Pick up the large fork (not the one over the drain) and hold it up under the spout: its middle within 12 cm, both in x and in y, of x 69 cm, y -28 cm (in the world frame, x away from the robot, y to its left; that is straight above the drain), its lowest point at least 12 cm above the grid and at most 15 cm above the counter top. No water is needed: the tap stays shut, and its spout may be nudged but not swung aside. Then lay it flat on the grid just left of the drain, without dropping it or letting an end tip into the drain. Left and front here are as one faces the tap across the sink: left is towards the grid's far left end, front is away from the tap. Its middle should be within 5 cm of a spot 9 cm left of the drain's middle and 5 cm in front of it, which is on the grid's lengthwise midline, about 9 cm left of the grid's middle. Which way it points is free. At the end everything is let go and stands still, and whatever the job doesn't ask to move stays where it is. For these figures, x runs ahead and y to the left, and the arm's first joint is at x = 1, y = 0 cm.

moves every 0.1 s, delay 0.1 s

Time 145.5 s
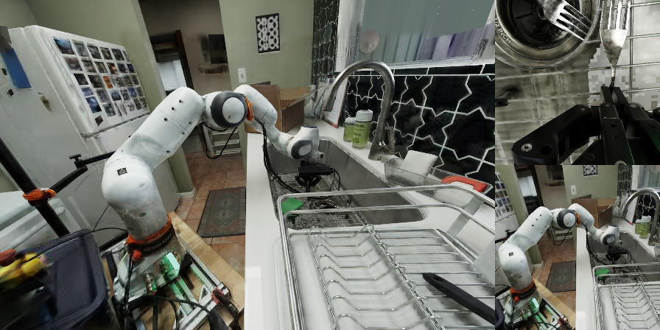C526 R563646450499600499401499512011e474520397

R499500499500500501510
R498500500
R498500500
R498500500
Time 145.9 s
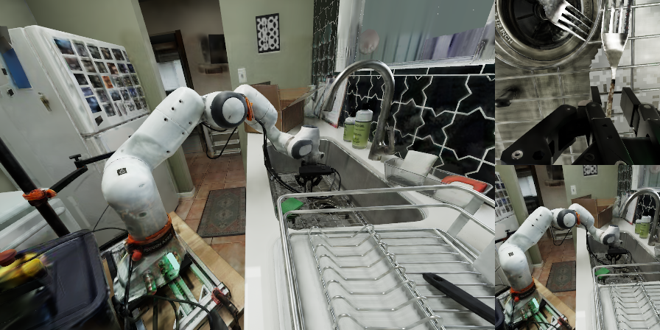C526 R564646449499600499401499512027e474520397

R498500500
R498500500
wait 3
R499480500500501500507
R499461501500501500507
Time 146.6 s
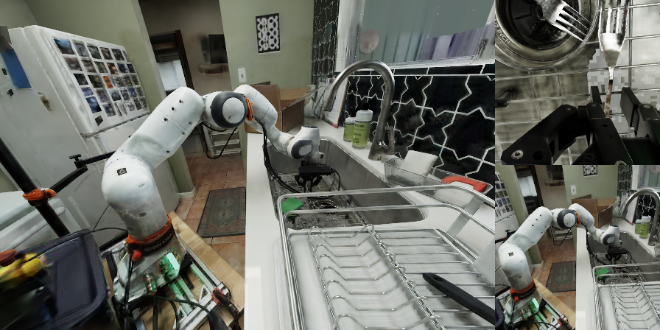C526 R563646449498600499401499512028e474520397

R495444502500501500521
R490432501500501500516
R484428501499501500532
R478429500499501500523
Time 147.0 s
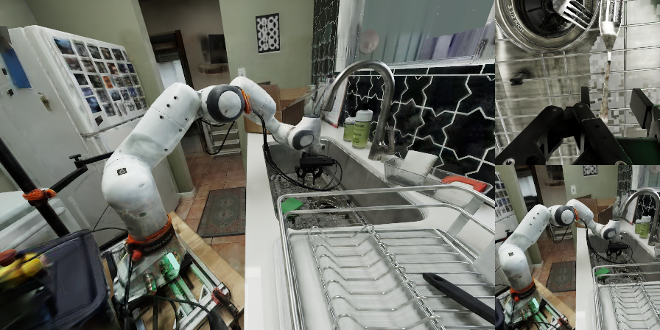C526 R564633452499600500401499512048e472515395

R474432499498501500539
R473434498498502500532
R477454495498502499523
R482473493497503499515
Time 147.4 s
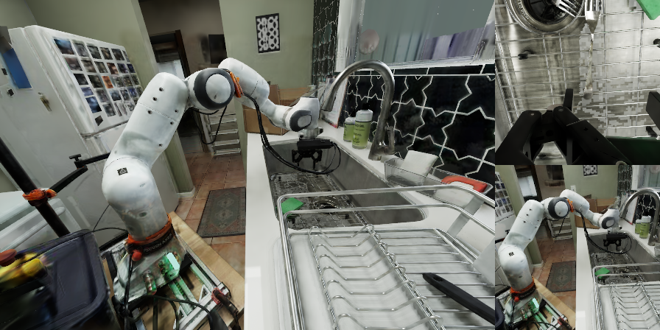C526 R561613454498600501401498510078e467505393

R487491490497503499506
R490500490497503499500
R492502491497503499500
R494500492497503498500
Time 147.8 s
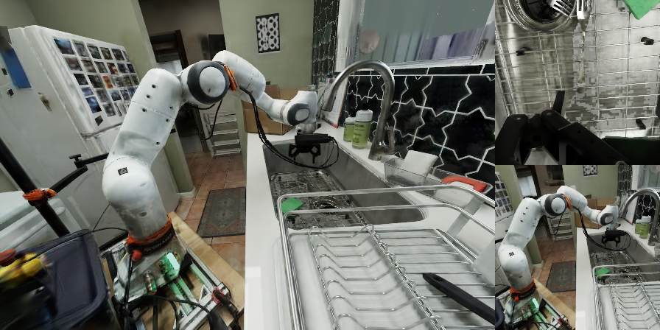C526 R558609454497600501401497510088e464501392

R496497494498503498500
R498496496498502497500
R501496497
R502498499
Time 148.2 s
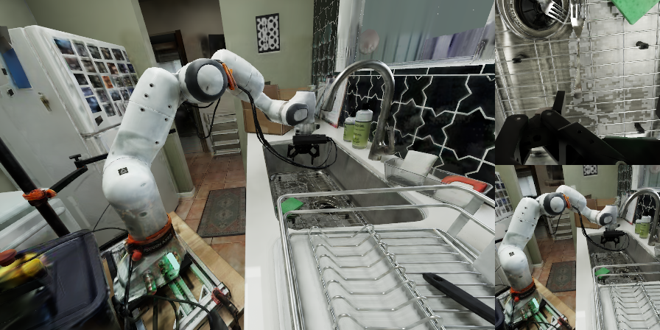C526 R556608452497600499401497513088e463499391

R503501500
R503502500
R503502500
R502502501
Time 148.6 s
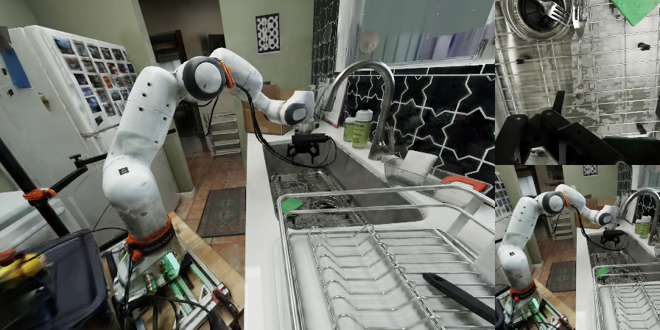C526 R557608452499600499401499513088e462498391

R502501502
R502501502
R501501502
R502501502
R502501502
R502501501
R502501501
R502501501
R502501501
R502501501
R502501501
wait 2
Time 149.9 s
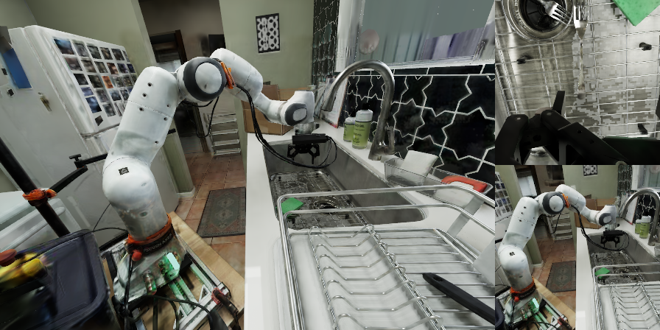C526 R557608452499600499401499513088e462499391

hold
hold
hold
hold
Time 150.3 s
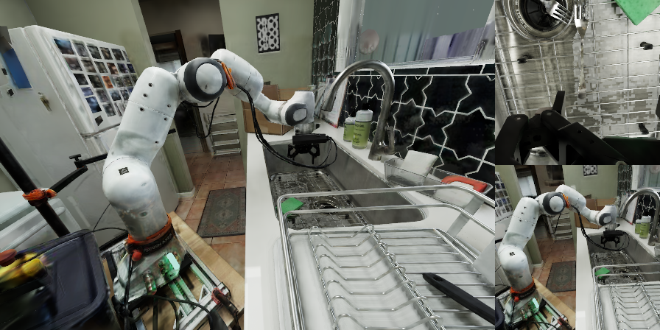C526 R557608452499600499401499513088e462499392

done
